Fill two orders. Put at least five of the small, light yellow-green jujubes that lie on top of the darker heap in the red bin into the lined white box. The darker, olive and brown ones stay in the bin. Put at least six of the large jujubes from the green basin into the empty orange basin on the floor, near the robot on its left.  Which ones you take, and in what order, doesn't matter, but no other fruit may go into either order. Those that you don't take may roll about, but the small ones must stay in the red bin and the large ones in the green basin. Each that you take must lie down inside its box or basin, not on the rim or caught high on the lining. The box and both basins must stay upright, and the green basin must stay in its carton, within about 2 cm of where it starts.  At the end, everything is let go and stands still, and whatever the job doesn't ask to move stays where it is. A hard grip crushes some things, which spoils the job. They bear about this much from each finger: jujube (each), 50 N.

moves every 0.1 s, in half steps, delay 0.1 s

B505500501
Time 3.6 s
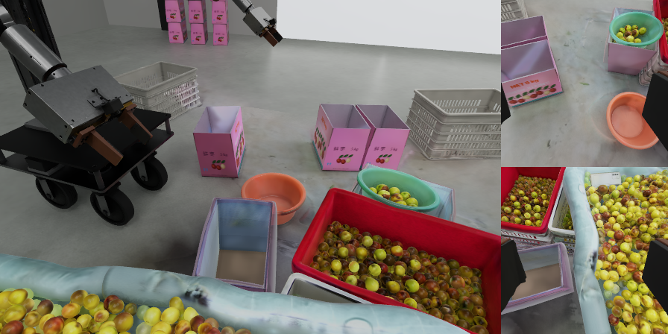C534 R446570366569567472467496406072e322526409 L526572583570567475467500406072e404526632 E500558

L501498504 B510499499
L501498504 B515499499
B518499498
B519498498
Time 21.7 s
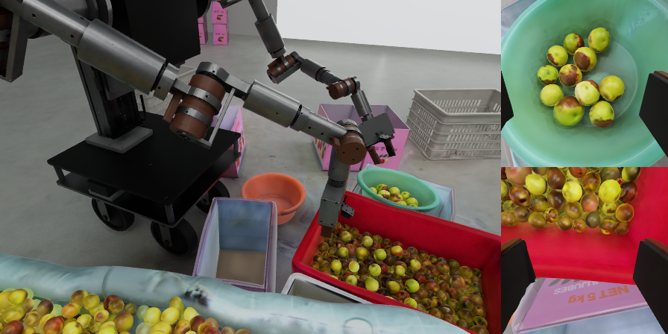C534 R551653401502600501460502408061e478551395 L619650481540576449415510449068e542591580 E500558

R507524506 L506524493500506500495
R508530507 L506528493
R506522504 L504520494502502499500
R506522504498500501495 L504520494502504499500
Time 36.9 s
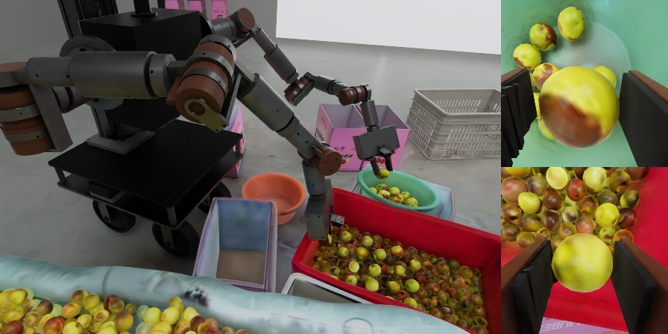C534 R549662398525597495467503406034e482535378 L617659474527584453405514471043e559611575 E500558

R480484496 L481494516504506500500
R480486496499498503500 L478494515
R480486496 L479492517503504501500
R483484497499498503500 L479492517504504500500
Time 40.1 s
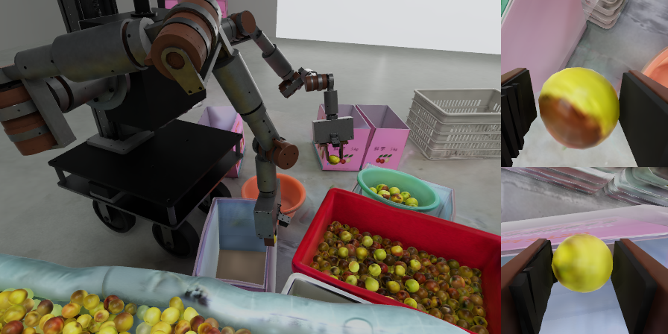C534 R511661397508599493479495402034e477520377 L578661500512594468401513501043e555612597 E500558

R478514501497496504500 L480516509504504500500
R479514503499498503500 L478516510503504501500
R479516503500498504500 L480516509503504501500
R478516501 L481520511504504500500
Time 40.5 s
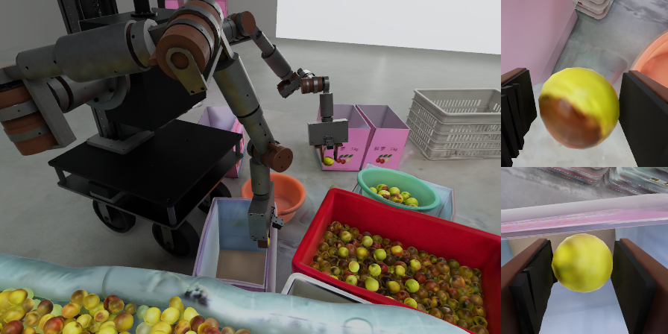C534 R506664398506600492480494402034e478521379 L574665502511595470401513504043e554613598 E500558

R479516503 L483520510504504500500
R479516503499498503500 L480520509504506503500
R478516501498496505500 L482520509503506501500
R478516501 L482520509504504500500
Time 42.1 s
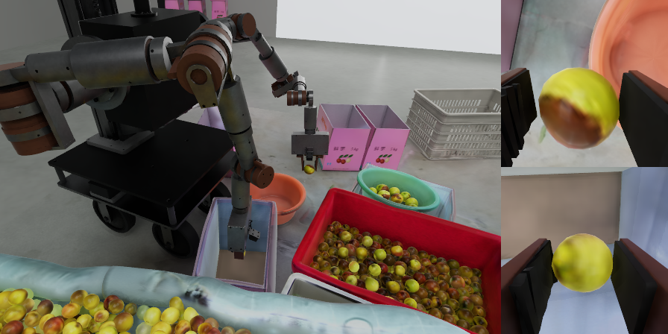C534 R489678400498600490487490401034e481531386 L558681510506598480402510519043e550617601 E500558

R481520502500496504500e505520497 L482520509504504500500
R484520503e506522495 L483520510504504500500
R484522503499498503500 L480520509503504501500
R483522501498498505500 L480520509503504501500
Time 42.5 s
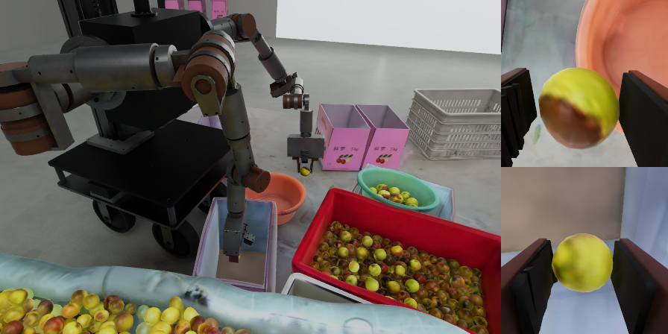C534 R485683400496599490489490401034e482535387 L554685512505598482403509522043e548619602 E500558

R486522502 L480522509504506500500
R486522502499498503500 L480520509504506500500e479522499
R486522502 L482518509504504503500e478524500
R486522502 L481520507504504503500
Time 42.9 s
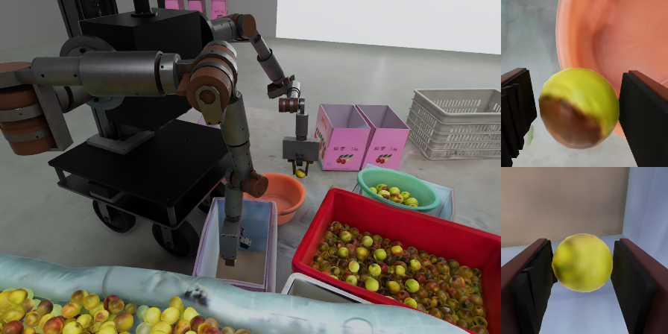C534 R482687400493599489491488401034e483539388 L550689514504599485404508527043e545622602 E500558

R487522502501498502500 L482520509
R487524502e504526494 L480520509503504501500
R487524502 L481520511504506500500
R487524502 L482520509504504500500e475522499
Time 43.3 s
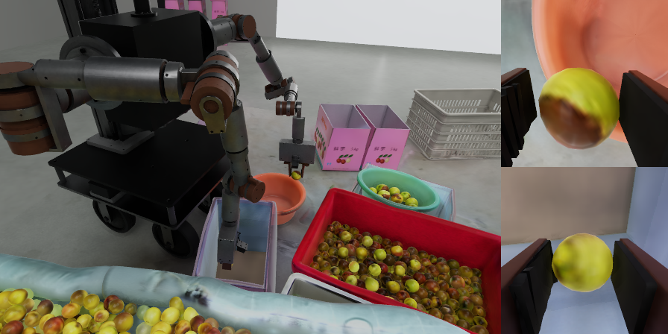C534 R479692401493599489492488401034e483544389 L546693516503599488405507530043e543624602 E500558

R487524502499500503500 L482520509504504500500e471526498
R489524501 L479520508503504501500
R492524502 L480520509504504503500
R489526501 L480520509505504502500
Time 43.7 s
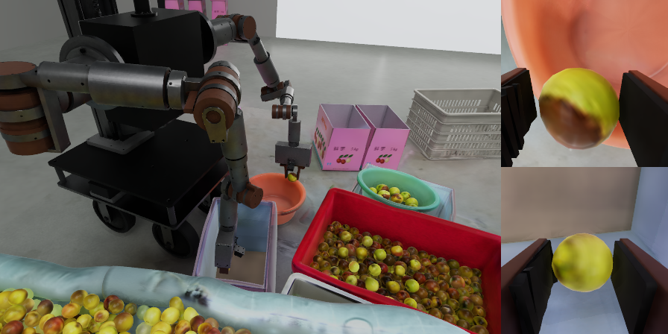C534 R477697401492599489492488401034e484549390 L542697518502600490406505533043e538628602 E500558

R492526502 L482520509504504500500e475520499
R492524502 L482520509503504501500e470522501
R492524502 L480520509503504501500
R492526502 L482520509504504500500
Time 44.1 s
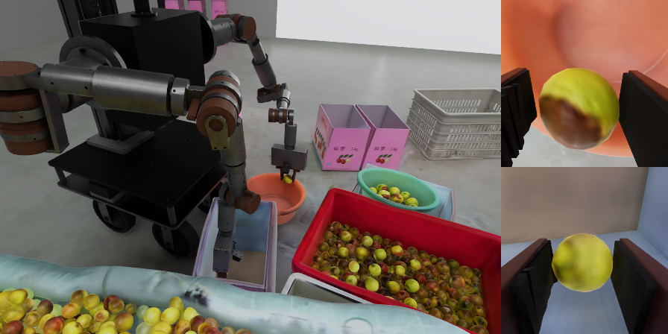C534 R476702401491599489492488401034e484554391 L538701519501600493407504536043e534631602 E500558

R494526501 L482520509504506500500
R494526501 L482520509503506501500e474518501
R494526501e500528491 L480522509503504501500e467520500
R494526501e499528489 L480522509503502501500
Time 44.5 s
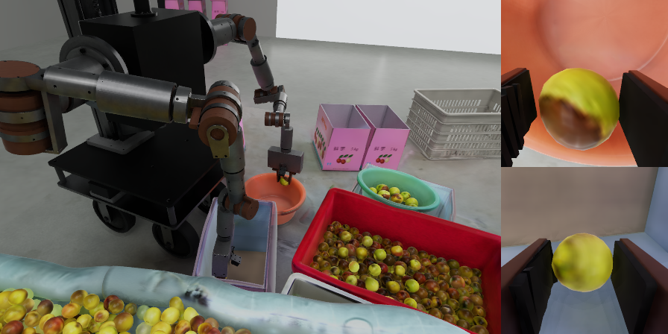C534 R475707401492599489492488401034e484559392 L534705521501600496408503540043e531633602 E500558

R495526503 L482520509505504502500
R496526500 L486522507
R496526500 L491526504e471516500
R496526500 L492528506502502499500e467518500
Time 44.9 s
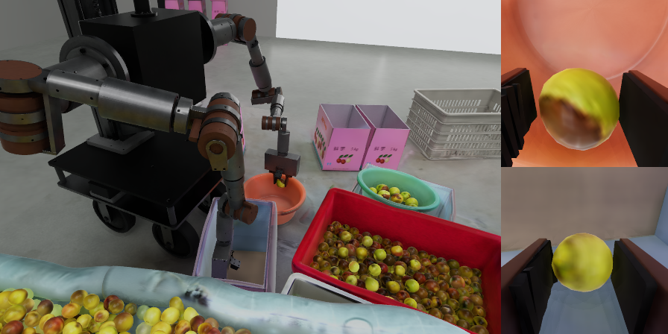C534 R474713402492599489492488401034e484565392 L531710523500600499409501542043e528635601 E500558

R498526501 L489528505
R496526502 L491526504501502502500
R496526500 L491526504
R497524499 L496524502e479512497
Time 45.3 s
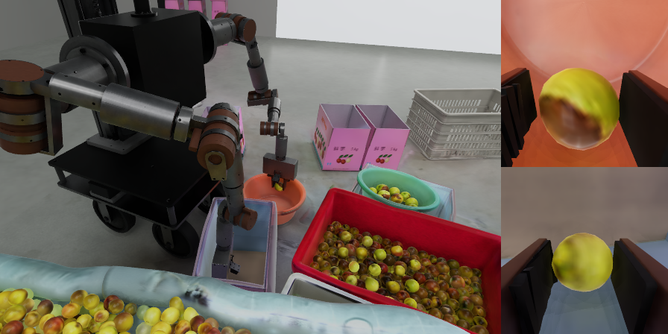C534 R474718402492599489492488401034e483570391 L529715524500600499410500543043e523637602 E500558

R498522501e498526486 L498522501e478512495
R498520501e497524484 L498522501
R498518501 L498520501
R497516499 L500516500
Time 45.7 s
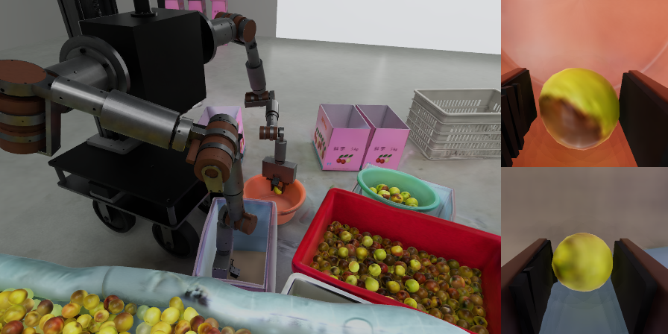C534 R474723402492599489492488401034e482575390 L529720524500600499410500543043e520639601 E500558

R498514501 L500514500
R500514500 L500514500
R500512500 L500514500
R498512501 L501512502e488508497
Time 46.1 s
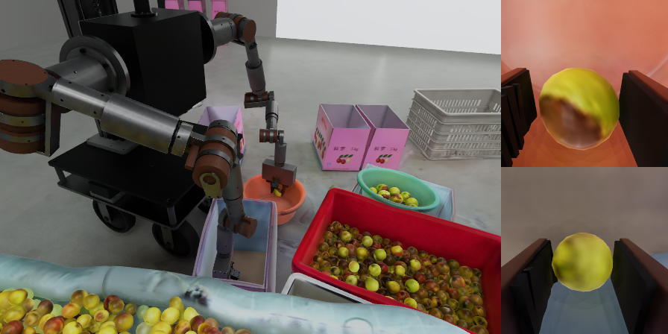C534 R474725402492599489492488401034e482578389 L529723524500600500410500543043e519639601 E500558

R498510501 L501510502e486508498
R500508500 L498510501
R500506500e498510487 L500508500
R500506500e498510486 L500506500
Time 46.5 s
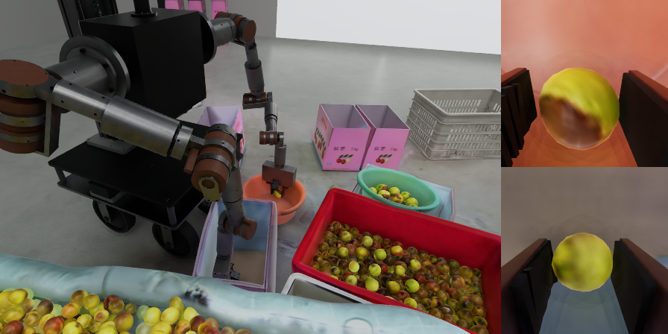C534 R474727402492599489492488401034e481580389 L529725524500600500410500543043e517640600 E500558

R498508501 L500506500
R498508501 L500508500
R500506500 L500508500
R499506498 L498506501
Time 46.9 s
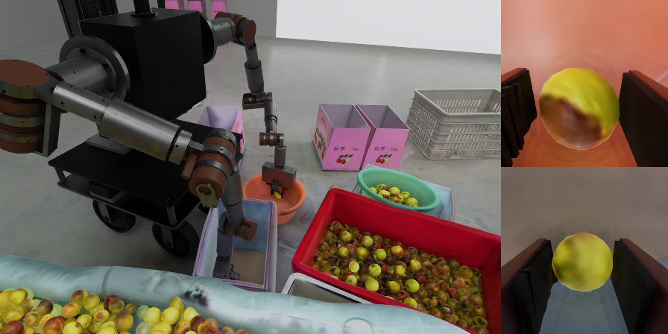C534 R474729402492599489492488401034e481582387 L529727524500600500410500543043e517640600 E500558

R500506500 L500506500
R500506500 L500506500
R500506500 L500506500
R498506501 L500506500
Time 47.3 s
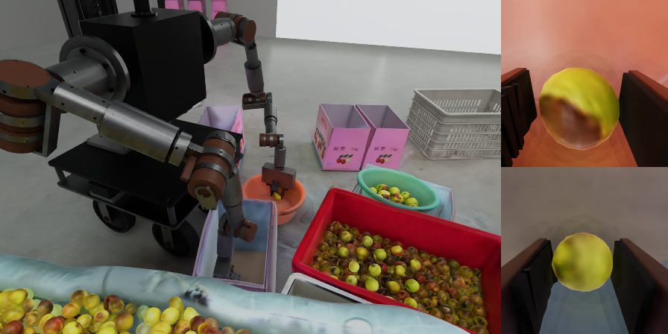C534 R474730402492599489492488401034e480583387 L528728524500600500410500543043e517641600 E500558

R498506501 L500506500
R500504500e498510487 L500506500
R500506500e498510486 L500506500
R500506500 L500506500
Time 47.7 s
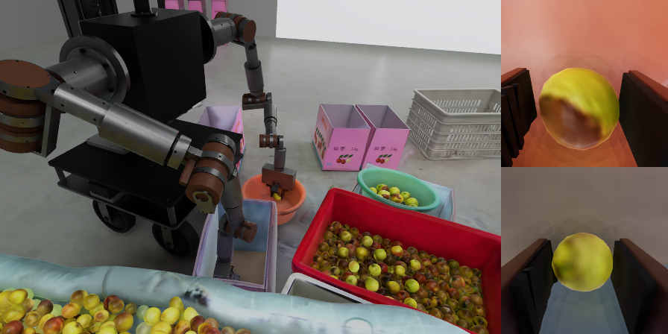C534 R474731402492599489492488401034e480584386 L528729524500600500410500543043e517641600 E500558

R498502501500500500514 L500504500502502499515
R500500500500500500514 L500502500502502499515
hold
hold
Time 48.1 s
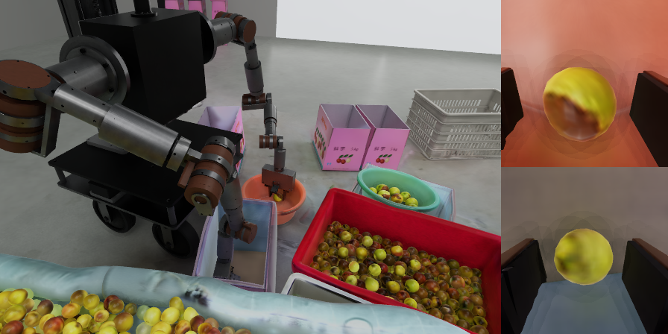C534 R474731402492599489492488401047e480585385 L528730524500600500410500543058e516641599 E500558

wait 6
R500490500 L500488500
R500478500 L500476500
R500472500 L500474500
R499472498 L500474500
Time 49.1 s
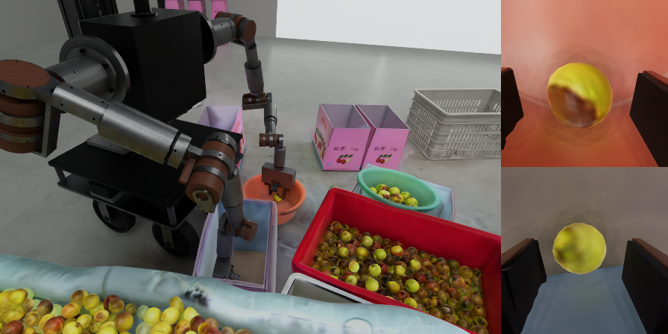C534 R473728401491599489491488401047e481582385 L528726524500600500410500544058e517641600 E500558

R502472499 L500474500
R503474501 L500474500
R504474500 L502474499
R504472498 L504474498
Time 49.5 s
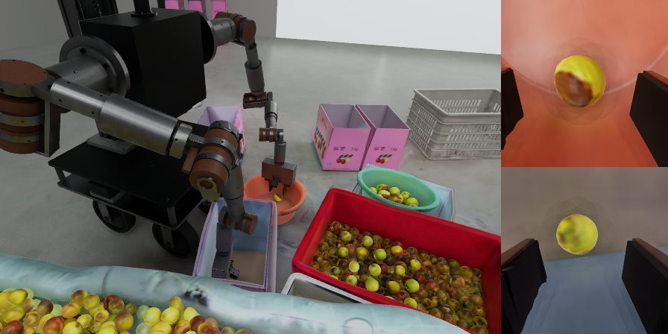C534 R473722401491599489491488401047e482576386 L528721524500600500410500544058e518640601 E500558

R502472499 L504474498
R504474498e506478488 L503474496
R504474498e505478487 L503474496
R502474504 L504474498
